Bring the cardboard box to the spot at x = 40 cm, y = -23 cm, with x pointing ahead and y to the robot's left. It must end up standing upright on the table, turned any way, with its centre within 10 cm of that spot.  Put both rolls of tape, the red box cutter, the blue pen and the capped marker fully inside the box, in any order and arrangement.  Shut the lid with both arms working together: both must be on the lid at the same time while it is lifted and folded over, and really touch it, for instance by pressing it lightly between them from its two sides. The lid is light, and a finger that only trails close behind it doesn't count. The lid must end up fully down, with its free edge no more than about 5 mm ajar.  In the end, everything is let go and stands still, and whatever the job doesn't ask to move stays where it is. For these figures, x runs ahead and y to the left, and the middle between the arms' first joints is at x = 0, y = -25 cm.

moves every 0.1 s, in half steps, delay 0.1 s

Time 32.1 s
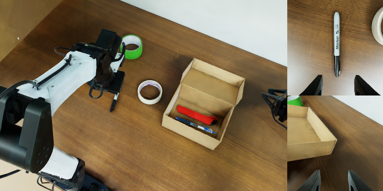C562 R604677348445536576583513554033 L476678353509597524596498472036

L516540568
L521548584
L519556573
L517560558498502501500
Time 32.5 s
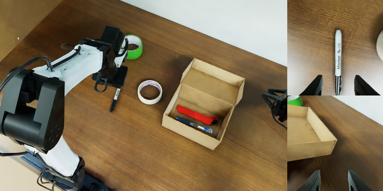C562 R604677348445536576583513554033 L478686364509596525596498473036

L512566539
L511568533
L508564525
L505564516
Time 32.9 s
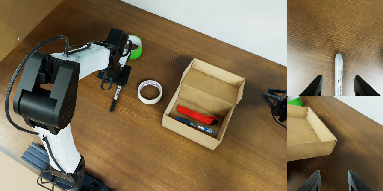C562 R604677348445536576583513554033 L480694369509596526596498473036

L502548503495502503500
L499534494493502504500
L499522494495502503500
L500520496494502501500
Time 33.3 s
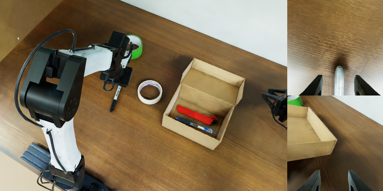C562 R604677348445536576583513554033 L480699371509596526596498474036

L500520496494502501500
L499520494494502501500
L500516496
L501508497
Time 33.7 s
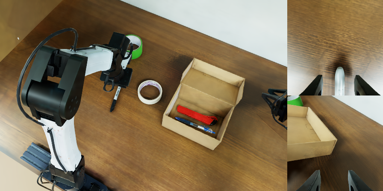C562 R604677348445536576583513554033 L480701371509597525596498473036

L502504499
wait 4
L496496486
L493494469
L489494451
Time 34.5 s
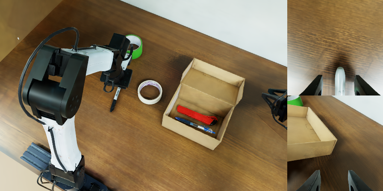C562 R604677348445536576583513554033 L480701370508597524596498473036

L485496437
L488496442
L490498450
L495498468
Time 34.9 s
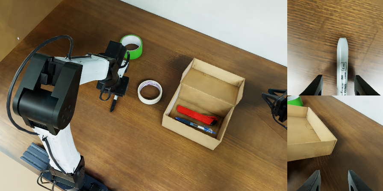C562 R604677348445536576583513554033 L477702362508597524596499473036

L499496479
L502496487
L502498487
L500498488
L500498488
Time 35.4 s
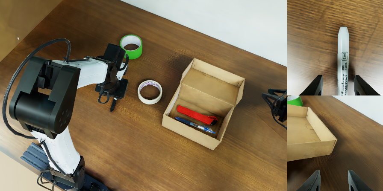C562 R604677348445536576583513554033 L476702360508597524596499473036

L502496492
L501498494
L503496498
L503498498
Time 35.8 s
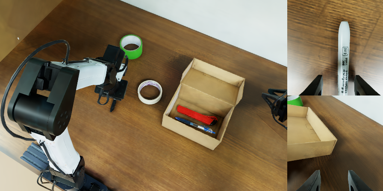C562 R604677348445536576583513554033 L476702359508597524596499474036

hold
hold
hold
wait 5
L499498503500500500464
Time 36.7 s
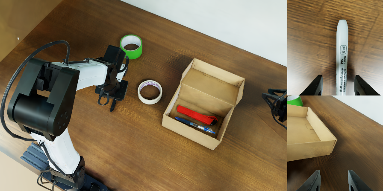C562 R604677348445536576583513554033 L476702359508597524596499474036

L501498502500500500464
L500498504502500499488
L500496504502500499491
L500496504502500499491
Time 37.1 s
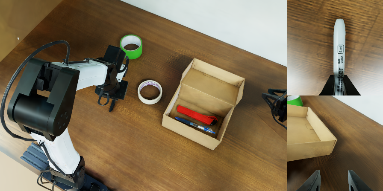C562 R604677348445536576583513554033 L476702359508597523596499474010

L500496504502500499491
L506472501502504499491
L509450499500508500491
L523406500503518498491
L539372509507526496491
L560358503509544495491
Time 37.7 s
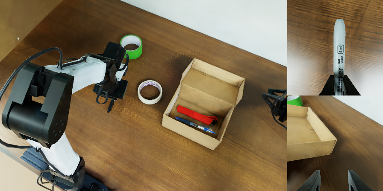C562 R604677348445536576583513554033 L477693355507598518595499470010

L577360495507556493491
L602388475505576492491
L619410465502588492491
L632444452499600491491
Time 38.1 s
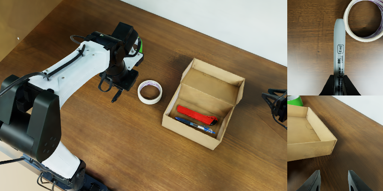C562 R604677348445536576583513554033 L488672351514598516582497443010

L639468448498606492491
L639500440495608496491
L639516436492610498491
L637518437493610497491
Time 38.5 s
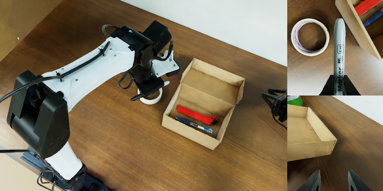C562 R604677348445536576583513554033 L510666342523597504541494409010

L640516438492612495491
L634516439494608494491
L630516441493606493491
L603516453493586493491
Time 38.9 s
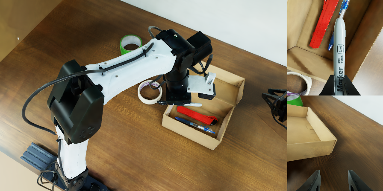C562 R604677348445536576583513554033 L532668332521597487487490401010

L581516464494568494491
L547514481497542495491
L528512492497524495491
L513510499496512498491
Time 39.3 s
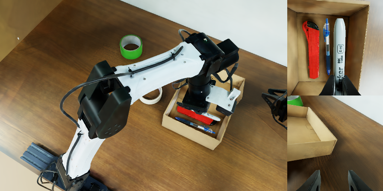C562 R604677348445536576583513554033 L543668327517596480456489411010

L510512501496508498491
L510514501496506500491
L507516500494504501491
L507514500
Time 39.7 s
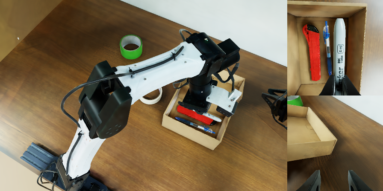C562 R604677348445536576583513554033 L544668327518596479453489412010

L504508500
hold
hold
hold
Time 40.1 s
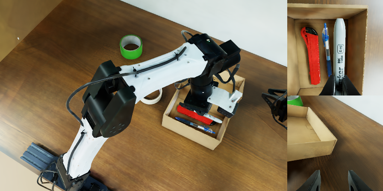C562 R604677348445536576583513554033 L545670326518596477452488413010

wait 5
L493518493493500504491
L485534483485500509491
L484568482473500517491
L486596485461500521491
L489606493461500521491
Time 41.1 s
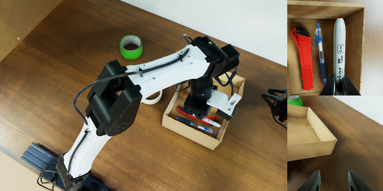C562 R604677348445536576583513554033 L543678324509593465453473416010

L496598498464500515491
L502572499477500505491
L506556499487500498491
L504544500495500496491
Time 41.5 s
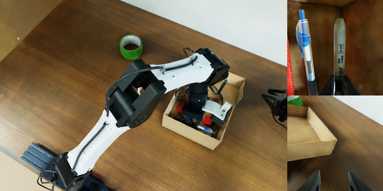C562 R604677348445536576583513554033 L542693323502588452457458420010

L499544498
L490536495
L487528494496500505491
L487516494
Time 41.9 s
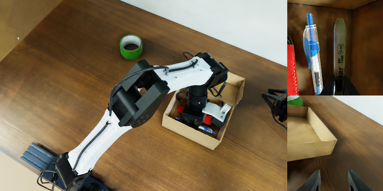C562 R604677348445536576583513554033 L544697324504588452456458420010

L490512495
L490512495
L491512496
L492508498
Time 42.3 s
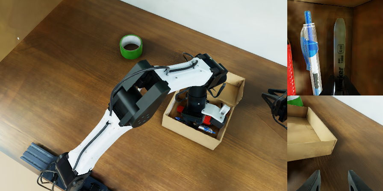C562 R604677348445536576583513554033 L543699323503587451456457421010

L494504499
L496502500
hold
hold
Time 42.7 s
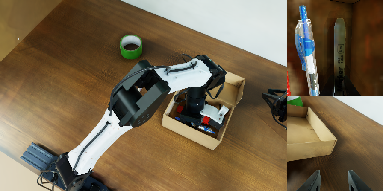C562 R604677348445536576583513554033 L542699323502587451457457421010

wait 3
L502498499499500498514
L502498499499500498512
L500498500500500500509
hold
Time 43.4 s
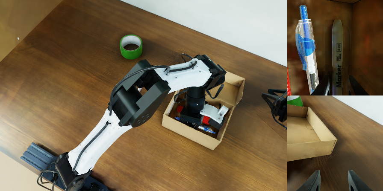C562 R604677348445536576583513554033 L542699323503587451457456421022

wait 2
L502476503504498495500
L503452505509498492500
L505408509517494485500
L512364516526492477500
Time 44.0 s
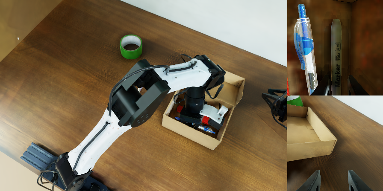C562 R604677348445536576583513554033 L542698323503587451456457421022

L514334522534488472500
L509328523537486473500
L473358540534462484500
L442388559531440490500
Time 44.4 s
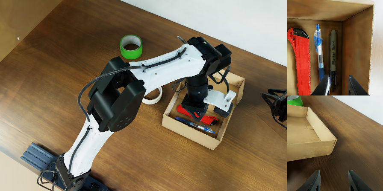C562 R604677348445536576583513554033 L544675326520592465455477414022

L408444580524416501500
L388486592517402508500
L378518591508396514500
L374528589505394516500
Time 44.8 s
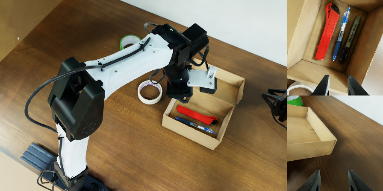C562 R604677348445536576583513554033 L530667338532594487492489401022

L376524588507394515500
L378518589508392514500
L383516585509396511500
L388516581509400511500
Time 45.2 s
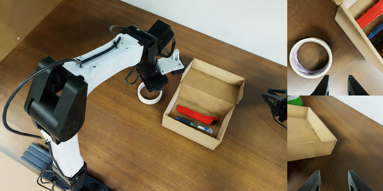C562 R604677348445536576583513554033 L511674352527596504544491411022

L409510563508420509500
L430502547508438509500
L461492528509460506500
L477488516508476505500
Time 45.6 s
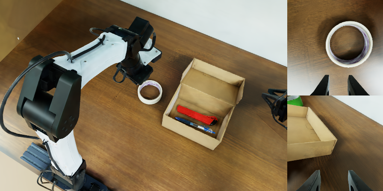C562 R604677348445536576583513554033 L498678361519597514575495434022

L486488508507486503500
L490488506507490503500
L491488508507492503500
L491486508507494503500
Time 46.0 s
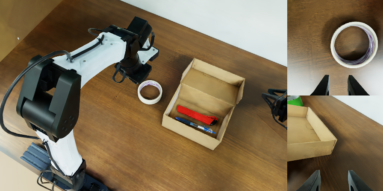C562 R604677348445536576583513554033 L497678361518597515578495438022

L493486507507496503500
L496488505506498501500
L498492504
hold
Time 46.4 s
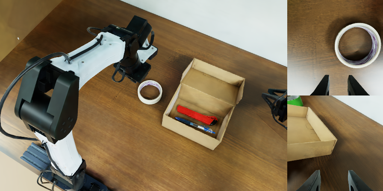C562 R604677348445536576583513554033 L496677362517597518580498440022

hold
hold
hold
L506522506500500500513
L508544514500500500513
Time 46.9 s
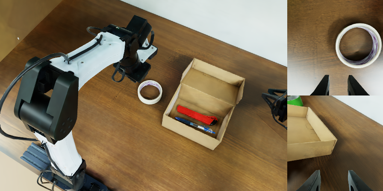C562 R604677348445536576583513554033 L496676363517597520580498440025

L508574514497500502506
L509600511490500504500
L506612506487500506500
L504606502487500506500
